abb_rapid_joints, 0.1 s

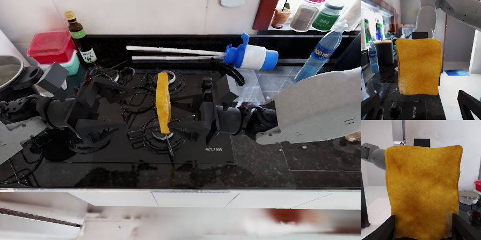R joints 59 -146 -35 127 -93 54 12, 387 80 210, -1 98 19, 100 1 1, 60. L joints 41 88 -56 -126 85 -16 53, 386 168 230, 0 -99 13, -100 0 1, 89. Torso joints -374. Base. Head 0 54. Camera 160 59 502, 59 0 -81, 0 -100 0
T_ROB_R: MoveAbsJ [59.2,-145.8,-34.6,126.9,-93.5,54.4,12.5], vmax, fine, tool0;
T_ROB_R: g_MoveTo 60.5;
T_ROB_L: MoveAbsJ [40.8,88.1,-56.2,-125.9,85.5,-15.9,52.9], vmax, fine, tool0;
T_ROB_L: g_MoveTo 89.3;
Set_torso [-374.3];
Set_base [0.0,0.0,0.0];
Set_head [0.0,54.3];

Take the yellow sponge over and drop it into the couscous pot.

T_ROB_R: MoveAbsJ [59.3,-145.8,-35.4,127.2,-94.0,54.4,12.3], vmax, fine, tool0;
T_ROB_R: g_MoveTo 19.7;
T_ROB_L: MoveAbsJ [41.3,87.7,-55.7,-126.5,86.2,-15.3,52.2], vmax, fine, tool0;
T_ROB_L: g_MoveTo 89.7;
Set_torso [-383.1];
